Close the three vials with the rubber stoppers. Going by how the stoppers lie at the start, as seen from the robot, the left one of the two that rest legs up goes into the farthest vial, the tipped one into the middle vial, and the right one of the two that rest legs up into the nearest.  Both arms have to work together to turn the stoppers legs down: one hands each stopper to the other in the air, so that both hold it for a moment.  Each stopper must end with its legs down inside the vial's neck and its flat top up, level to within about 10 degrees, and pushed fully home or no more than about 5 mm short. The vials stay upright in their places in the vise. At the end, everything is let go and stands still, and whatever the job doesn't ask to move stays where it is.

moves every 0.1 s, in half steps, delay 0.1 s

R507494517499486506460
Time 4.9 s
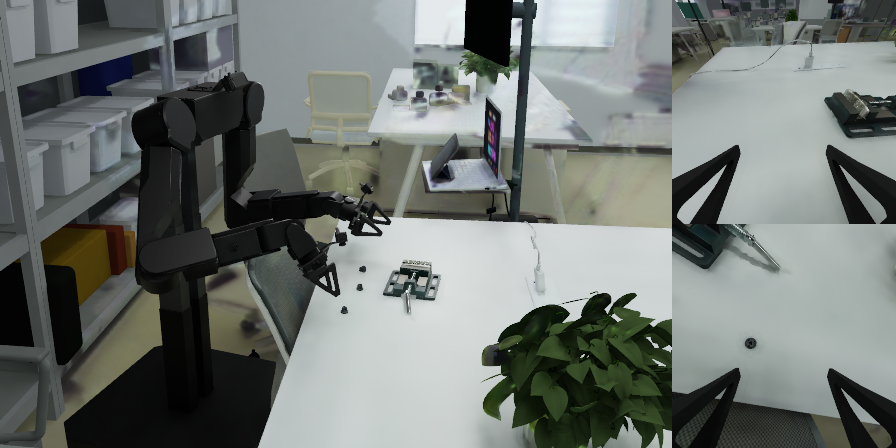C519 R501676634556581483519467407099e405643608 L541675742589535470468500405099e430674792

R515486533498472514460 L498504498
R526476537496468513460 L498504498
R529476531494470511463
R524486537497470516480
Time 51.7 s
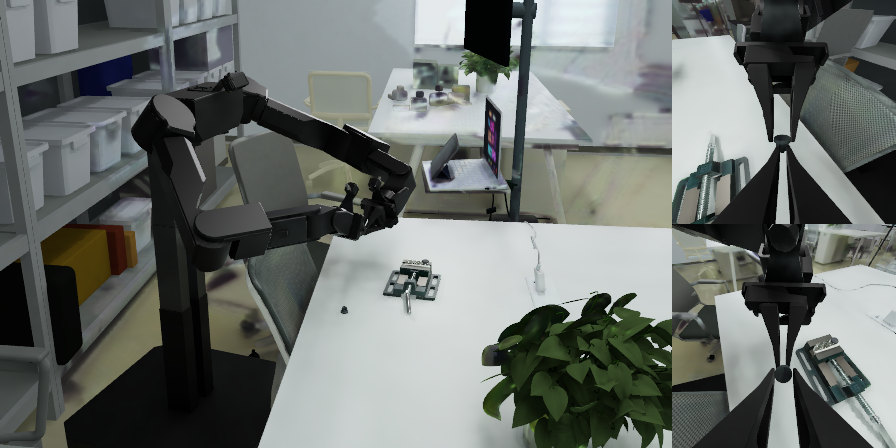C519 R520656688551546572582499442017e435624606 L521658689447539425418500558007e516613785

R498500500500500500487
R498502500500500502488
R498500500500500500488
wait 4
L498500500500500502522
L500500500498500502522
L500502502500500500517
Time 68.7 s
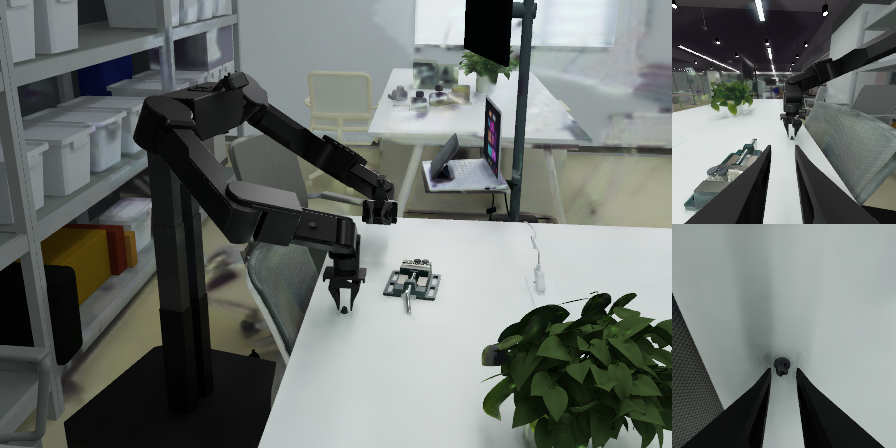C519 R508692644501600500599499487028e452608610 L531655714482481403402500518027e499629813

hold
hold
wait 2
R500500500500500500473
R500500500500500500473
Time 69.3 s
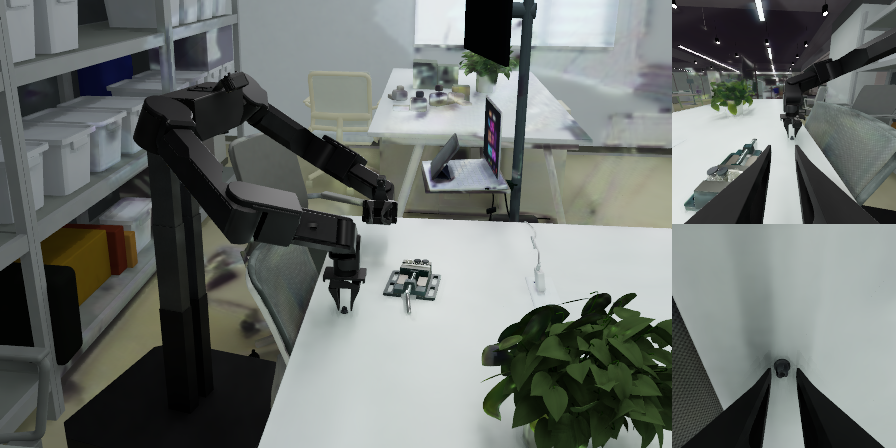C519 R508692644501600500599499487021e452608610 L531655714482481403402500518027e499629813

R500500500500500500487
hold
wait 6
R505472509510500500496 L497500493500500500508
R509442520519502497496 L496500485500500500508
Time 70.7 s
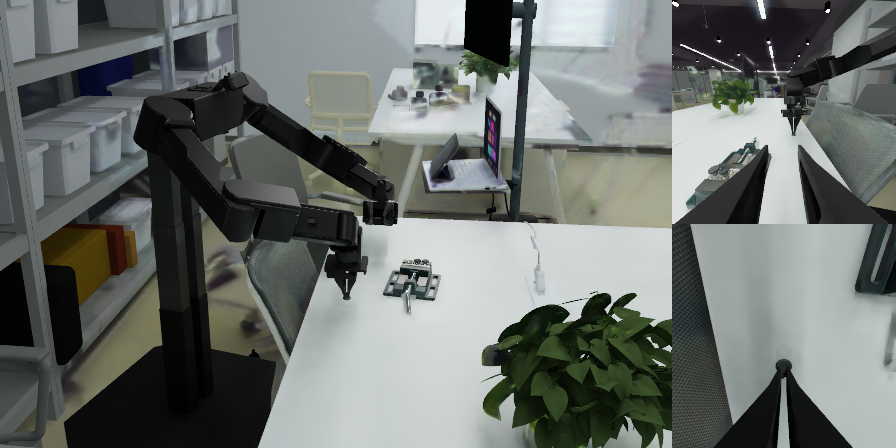C519 R510684651502598519599501487005e451606608 L531656713483482403401500517033e499630812

R518472525534504492496 L491498470
R517476519534504494496 L491498472
R508482522535502496496 L492498474
R513480520535504496496 L492498474
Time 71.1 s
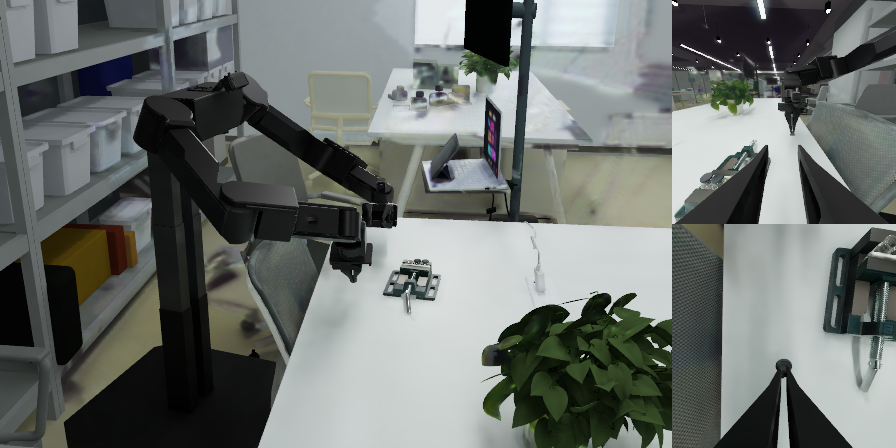C519 R514677659508589545599498487005e450608608 L530656708483482403401500517033e500631809

R514478525535504496496 L493500472
R516480525535504496496 L493500472
R515480531536502494496 L491500472
R516478535536502494496 L492500474
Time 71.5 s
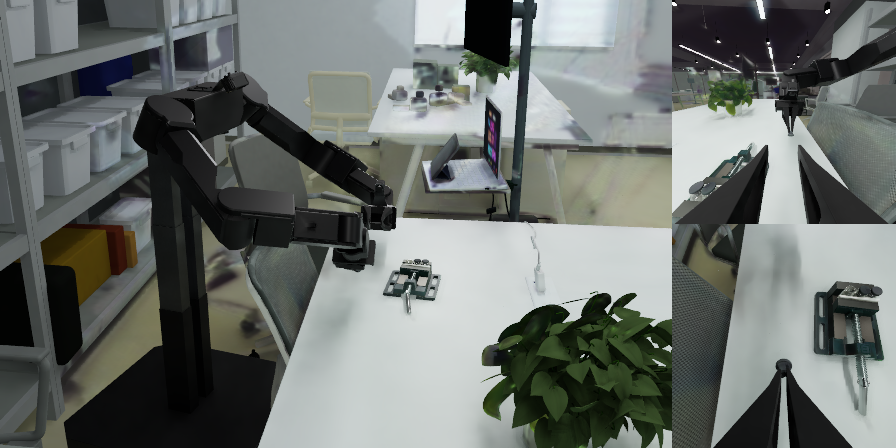C519 R517672665512573567599498485005e448611608 L529656704483482403402500517033e500632807

R515480531535500496496 L492498474
R515480531535502496496 L493498472
R519478534535504496496 L493498472
R515480533536502494496 L493498472
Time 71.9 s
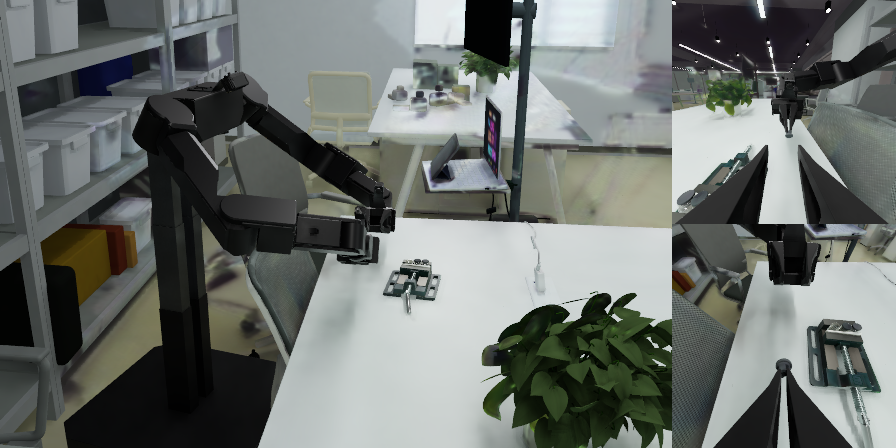C519 R520667672515551585599498484005e449617611 L528656700483482403402500517033e500634804

R515480533538500494496 L494496475
R513478533537500496496e517510519 L497496473
R517480533535502496496e519508521 L497494473
R514486527529502497496 L499494473
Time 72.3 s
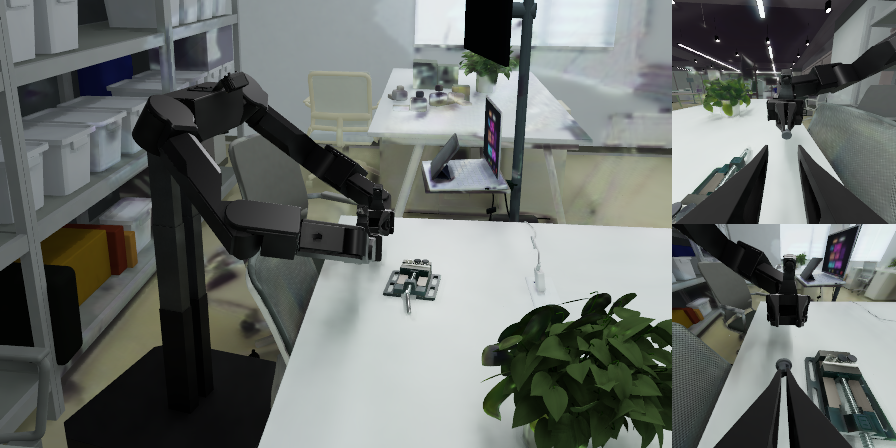C519 R523661680517523596599499483005e451621615 L527657696483481403402500518033e501635802

R514488525525502496496 L499494480
R508494522521500498496 L501494484
R507498509510500500496 L500496488
R507496507508502499496 L500496488
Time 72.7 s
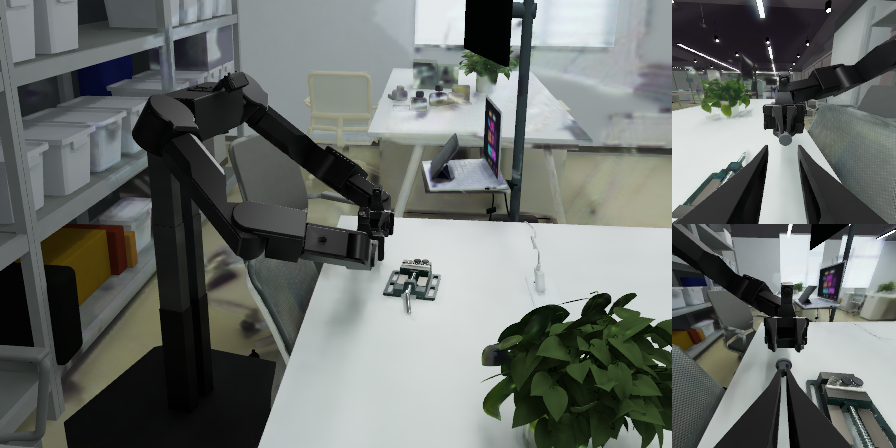C519 R525658685517506598599500483005e454623619 L527656693483481403402500518033e501636800

R505492505511502498496 L500494488
R507494509511502496496 L500494486
R506496513511500498496 L500494488
R506494513513500498496e512496510 L498494486
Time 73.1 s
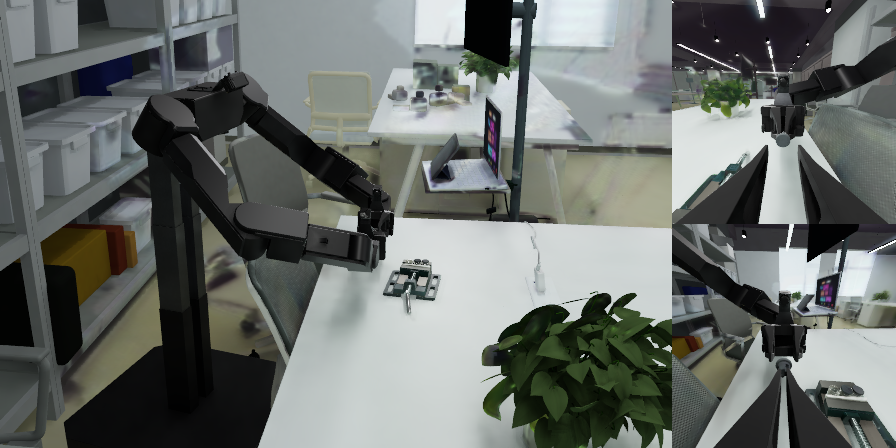C519 R526656687518497598598500482005e455624621 L527656692483481403402500518033e501636799

R506496511511500498496e512496510 L498494487
R501502504 L498494489
L499494492
R503498496 L499494492
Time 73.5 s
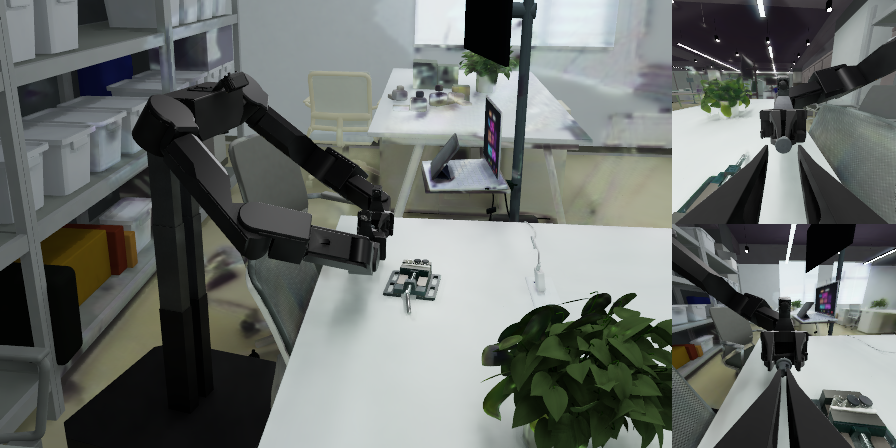C519 R526656689517491598598501483005e457625623 L527656691483481403402500517033e501636798

R503498496 L499494494
R503498496 L501496496
L500500498
hold
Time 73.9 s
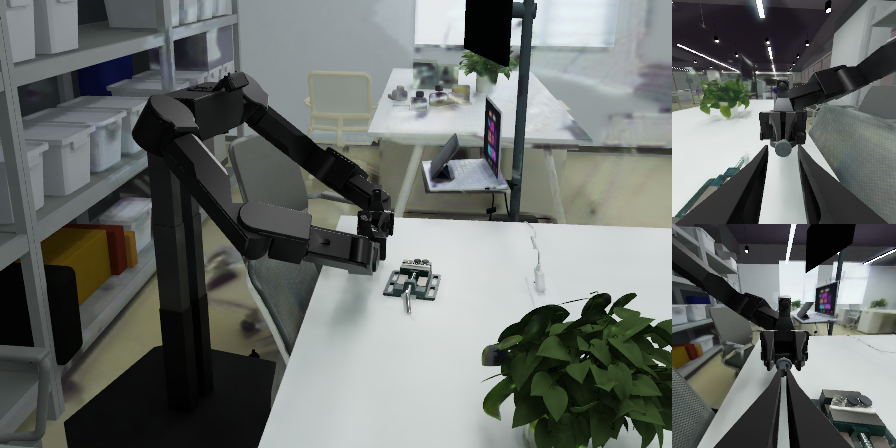C519 R526656689517491598598500482005e457625623 L526655690482481403402500518033e502636798

L500502498
L500504498
L502504498
hold
hold
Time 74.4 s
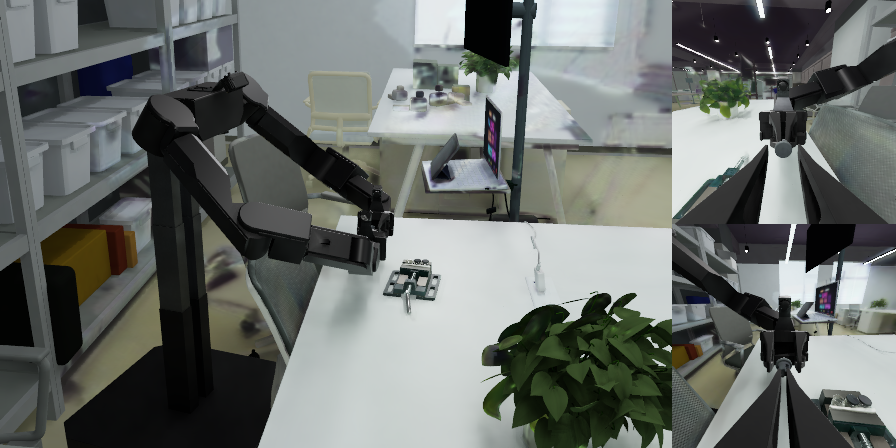C519 R526656689518491598598500482005e457625623 L527655690483481403402500518033e502636798

hold
L500502500500500498466
L500502500500500498466
L500502500500500498481
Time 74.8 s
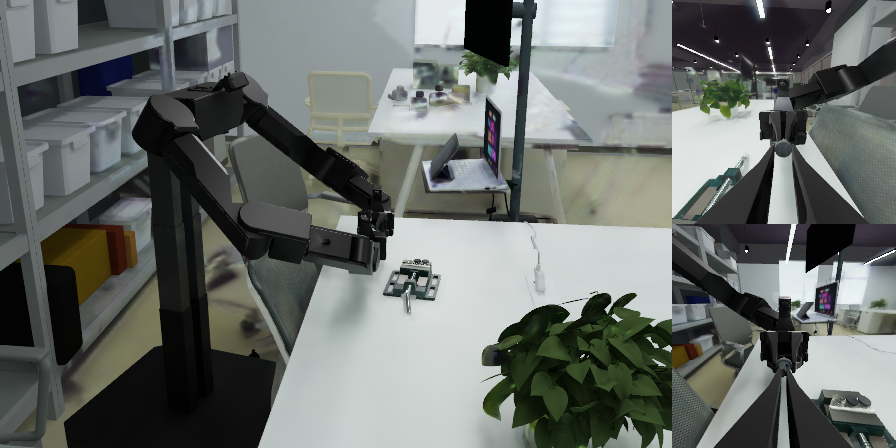C519 R526656689518491598598500482005e457625623 L527655690483481403402500518019e502636797

L500502500500500500483
L500502500500500500483
L500500500500500500483
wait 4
R500498502500500500524
R500498502500500500524
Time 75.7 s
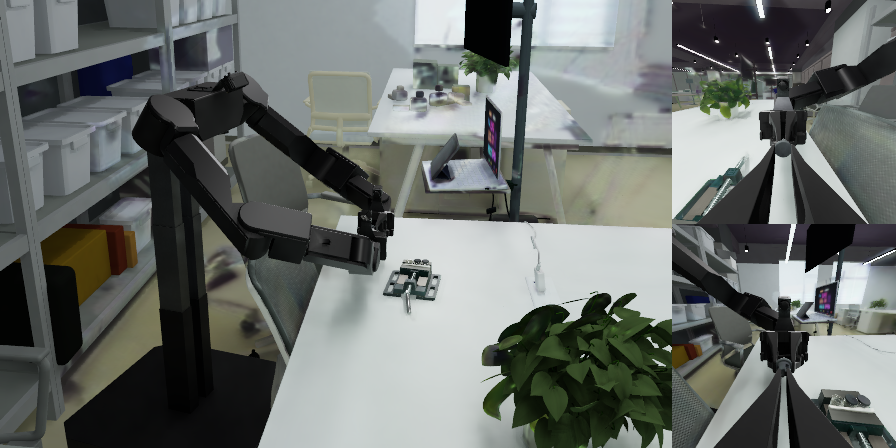C519 R526656689518491598598500482008e457625623 L527655690483481403402500518018e502636797

R498500502500500500518
hold
hold
hold
